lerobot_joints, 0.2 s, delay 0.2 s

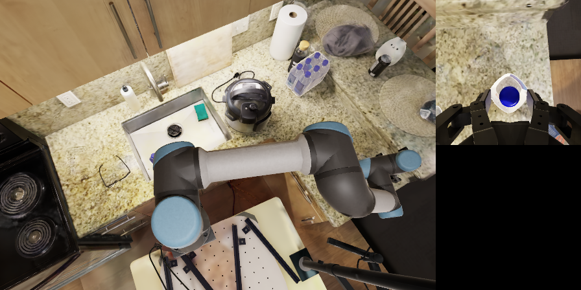R joints -287 -4 48 -151 -84 -18, -106 -883 338, 1 -31 -95, -100 -2 0, 50. Camera -81 -73 1458, 33 -15 -93, -41 -91 0
{"j1.pos": -287.1, "j2.pos": -3.9, "j3.pos": 47.7, "j4.pos": -151.0, "j5.pos": -84.3, "j6.pos": -17.6, "grip.pos": 59}

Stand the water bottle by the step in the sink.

{"j1.pos": -287.2, "j2.pos": -3.3, "j3.pos": 47.0, "j4.pos": -150.8, "j5.pos": -84.3, "j6.pos": -17.7, "grip.pos": 12}
